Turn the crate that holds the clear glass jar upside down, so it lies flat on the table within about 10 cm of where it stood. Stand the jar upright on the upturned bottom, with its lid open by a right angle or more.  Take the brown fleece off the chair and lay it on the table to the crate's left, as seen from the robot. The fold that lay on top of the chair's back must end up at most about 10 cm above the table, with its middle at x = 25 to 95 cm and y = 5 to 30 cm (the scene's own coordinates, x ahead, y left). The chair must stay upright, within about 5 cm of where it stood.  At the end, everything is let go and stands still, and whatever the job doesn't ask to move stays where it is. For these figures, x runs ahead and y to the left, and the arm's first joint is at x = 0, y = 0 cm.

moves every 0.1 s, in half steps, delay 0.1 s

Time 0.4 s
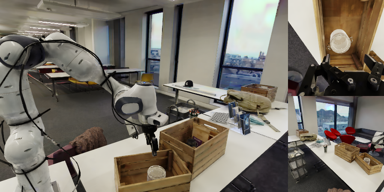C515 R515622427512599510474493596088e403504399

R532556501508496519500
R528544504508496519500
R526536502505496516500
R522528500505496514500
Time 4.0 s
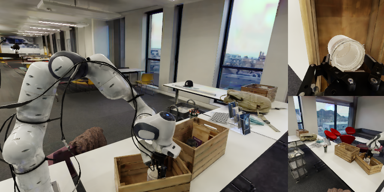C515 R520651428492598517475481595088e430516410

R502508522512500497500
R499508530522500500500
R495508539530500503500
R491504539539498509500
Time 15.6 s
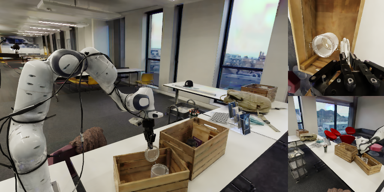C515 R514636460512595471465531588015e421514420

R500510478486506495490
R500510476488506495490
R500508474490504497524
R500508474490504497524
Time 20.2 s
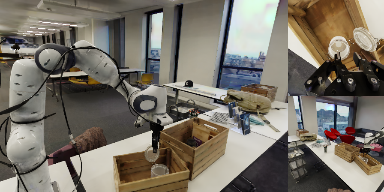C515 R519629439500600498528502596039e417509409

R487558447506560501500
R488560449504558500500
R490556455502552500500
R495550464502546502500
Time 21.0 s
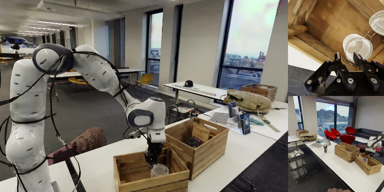C515 R516640427500600499562501579039e419509408

R505526486502522502500
R505526488502522502500
R505524490502520502500
R505524490502520500500
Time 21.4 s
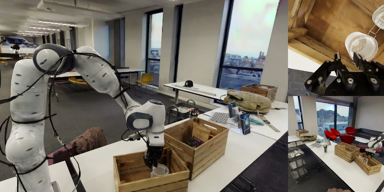C515 R515643424500600499567501574039e420510408

R505522490502518500500
R505518494502516502500
R508514497502512502500
R508510501502510502500
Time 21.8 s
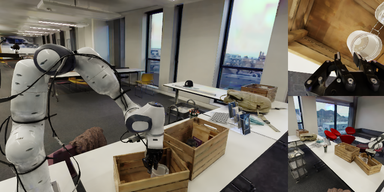C515 R515644423500600499570500571039e420510408

R510510501502508502500
R510510501502508502500
R510510501502508502500
R510508501500506500500
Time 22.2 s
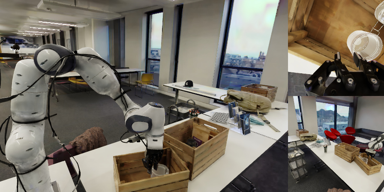C515 R515645423500600500572500570039e421510408

R510504501
R510502503
R506500503
R504498504
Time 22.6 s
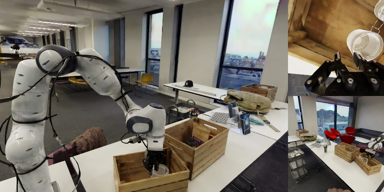C515 R516646423500600500573500568039e422511408

hold
hold
R496498500
R496500500
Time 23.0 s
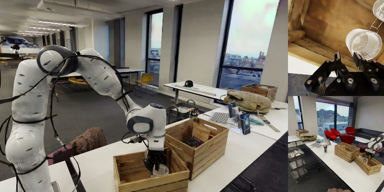C515 R516646423500600500573500568039e422511409

R496500498
R496500498
R496500498
R496500500
R496500500
R496500500
R496500498
R496500498
R496500498
R496500498
R499510514
R502522528
R505534538
R512542541
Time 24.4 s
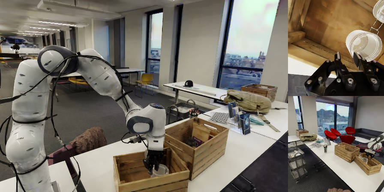C515 R515647425499600500573501569039e423511410

R517534533
R522536520
R523534512
R523534508
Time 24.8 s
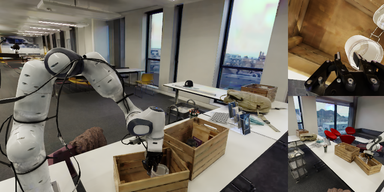C515 R515652428498600499573502568039e425513412

R521526508
R521522508
R521520508
R521520508
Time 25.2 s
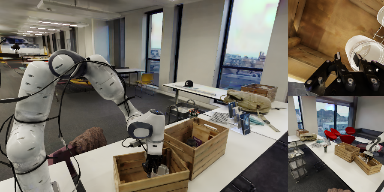C515 R515656428498600499573502568039e428515413

R519522508
R519524508
R519520508
R521514506
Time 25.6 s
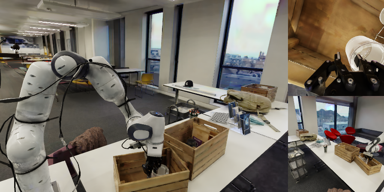C515 R515658428498600499574502567039e429516414

R521508506
R521504506504498496460
R521504506504498496460
R519504506504498496463
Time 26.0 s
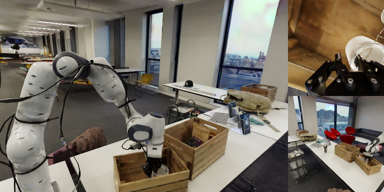C515 R515659429498600499574502567027e430516415

R514504503502498498472
R508504499500498500482
R502502498500498500489
R502502498500498500489
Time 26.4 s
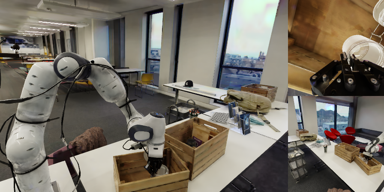C515 R517659429500600500574500567011e430517414

R502502498500498500489
hold
hold
hold
hold
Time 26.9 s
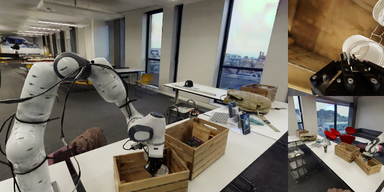C515 R517659429500600500573500568010e430517414

hold
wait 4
R502454500
R502408500
R500360500
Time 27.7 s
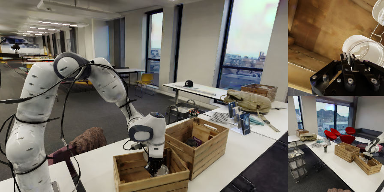C515 R518658429500600500573500568009e429516413

R496318502
R488338503
R482330502
R476330500
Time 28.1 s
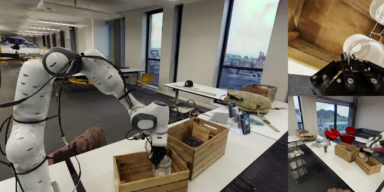C515 R520640429500600501572499569009e422511409

R467338513498498502490
R458346530498492500490
R448380545498478500490
R440414555498466500490
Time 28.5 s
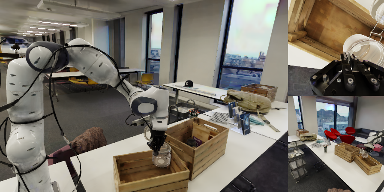C515 R518622432500600501569499573009e414507406

R433444564498456500490
R428462568498450500490
R422470569498448500490
R420470569498448498490
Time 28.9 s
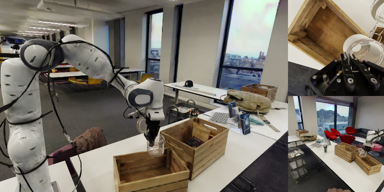C515 R512620444499600501550500587009e409506405

R420466569498446498490
R422464569498446498490
R424462569500446496490
R423464567500446496490
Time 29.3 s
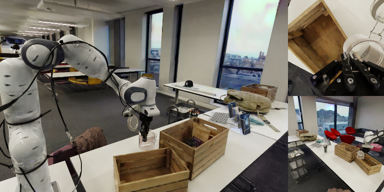C515 R503620457498600500525500597009e407505407

R423464567500446496490
R425464565500446496490
R427466566500446496490
R429466564500446496490
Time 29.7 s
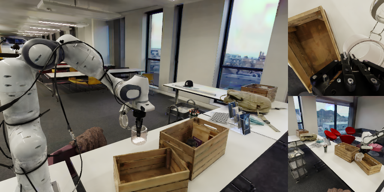C515 R494619470498600500497500600009e405505408

R429466566500446496490
R429466566500446496490
R435470564500448496490
R439476561500448496490
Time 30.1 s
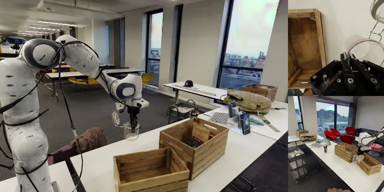C515 R485620481498600500470499595009e403505410

R448494555500452496490
R456514552500456496490
R471542537500472496490
R484562523500484496490
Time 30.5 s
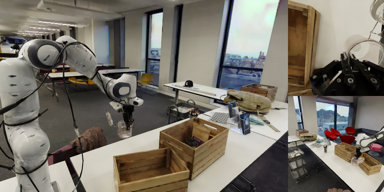C515 R478623490498600500449499586009e404506413

R491570511500494496490
R496574504
R498574502
R496568500
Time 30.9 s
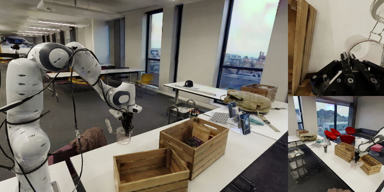C515 R477637491498600499448500585009e409509419

R496568500
R494562501
R494552503
R494538503
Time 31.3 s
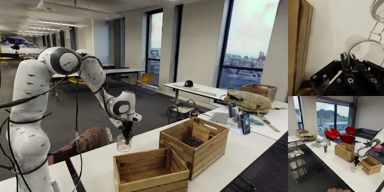C515 R477651491498600499448500585009e414512425

R496526504
R496516504
R496506504
R496500504
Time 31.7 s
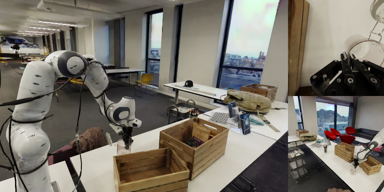C515 R477658491498600498448500585009e417515428

R496496504
R496492504
R496490504
R494496504
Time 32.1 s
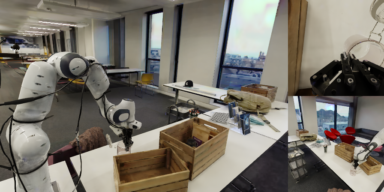C515 R477660491498600499448500585009e418516429

R494498503
R494498503
R492498503
R492498501502498498527
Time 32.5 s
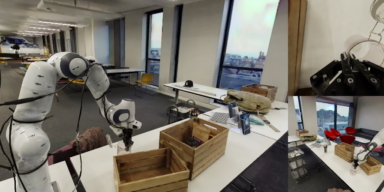C515 R478660491498600499448500585009e419516429

R492498501502498498527
R492498501502498498527
R492498497500500498518
R492496497500500498509
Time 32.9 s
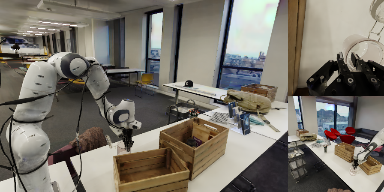C515 R477661492499600500447500585036e419516430

R494494497
R496492496
R499492494
R501492494
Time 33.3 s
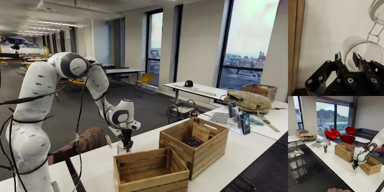C515 R476661492499600500446500584037e418516430

R501492494
R500494496
R500496498
hold
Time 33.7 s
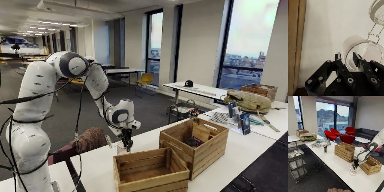C515 R477660492500600500447500585037e418516429

hold
hold
hold
R500460500
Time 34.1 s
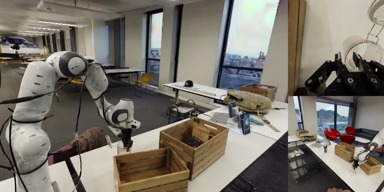C515 R477660492500600500447500585037e417515428

R500418500
R500378496
R499352492
R516372473498504502500
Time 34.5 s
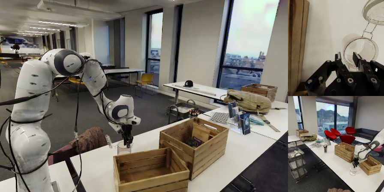C515 R477648492501600501447500585037e413512424

R534404453498510502500
R543440442496512504500
R552474431496514504507
R556494429496514504507
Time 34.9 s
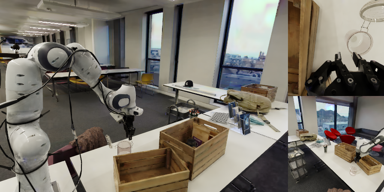C515 R483635485502600501453500588038e408507416

R556502431496514504506
R558506429498514504505
R558508431498512504505
R555510435498510504500
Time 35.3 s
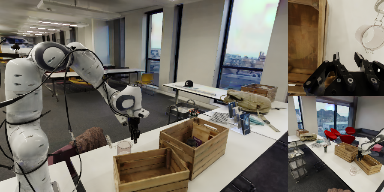C515 R492635474502600500462500593049e409507414

R540510454498506504500
R535510465499504506500
R532510473501504506500
R532510475
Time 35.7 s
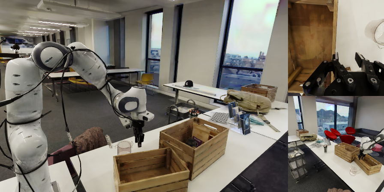C515 R497635466502600500467501594049e410507412

R530510477500502504500
R529510484
R527508490500500504500
R526508494500500504500
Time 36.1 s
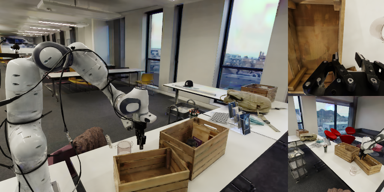C515 R500636462502600499470501595049e411507412

R528508494
R528508494500500504500
R528508496
R524508500
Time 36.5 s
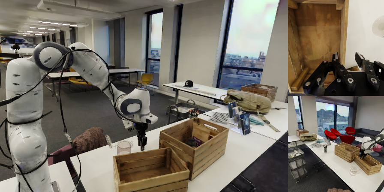C515 R501636460502600499472501596049e412508412

R518508504
R517508507503498506500
R515508507503496506500
R513506507
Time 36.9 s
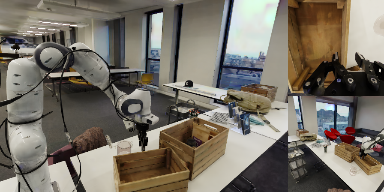C515 R503636460501600499472501596049e413508412

R506504505
R503502506
R497500506
R496498502
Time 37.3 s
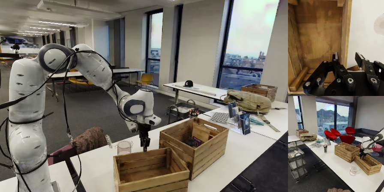C515 R504637460499600500470500596049e415509414

R496498500
R496498498
R498498498
R496498498
R496498498
R496498498
R496498498
R496498498
R496498498
R496498498
R496498498
R496498498
R496498498
hold
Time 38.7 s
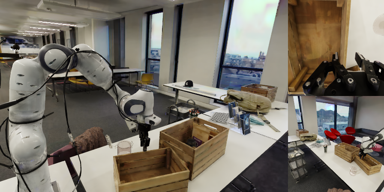C515 R504637461499600500470500596049e415509414

hold
hold
hold
hold
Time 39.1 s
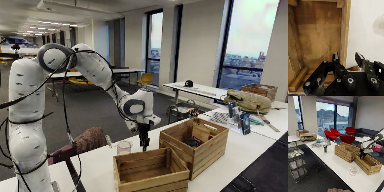C515 R503637460499600500470500596049e414509413

hold
R502520500
R504538500500502498500
R504536502
R510546505
R513548507
R515550507
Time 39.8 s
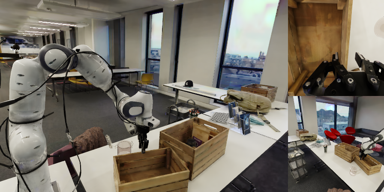C515 R502641460498600500471500596049e415509414

R517542507
R517538507
R517534509
R517532509
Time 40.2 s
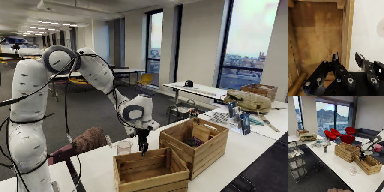C515 R502645460498600499471500596049e417511416

R517534507
R517534507
R516534505
R514528505
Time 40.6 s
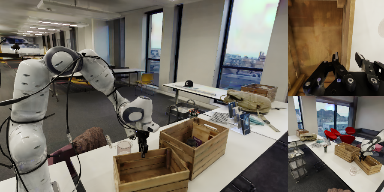C515 R502648460498600499471500596049e419511417

R514522505
R515518507502500496460
R517514507502500496460
R517514507502500496460
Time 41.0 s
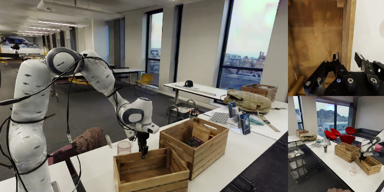C515 R502649460499600499471500596037e420512417

R512512505500500498463
R510510503500500500472
R508504503500500500482
R508502499500500500490
